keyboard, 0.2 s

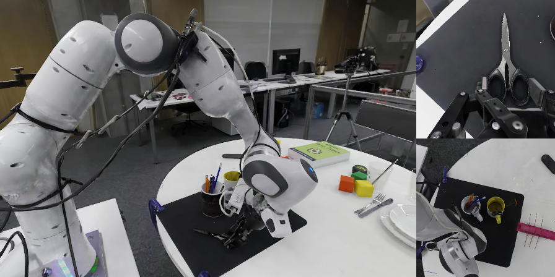R 56 565 573, -55 81 21, 35 0 94, 62. Camera 576, -1 37 93, 100 3 0

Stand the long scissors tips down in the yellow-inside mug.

> a2 r9 s1 x40
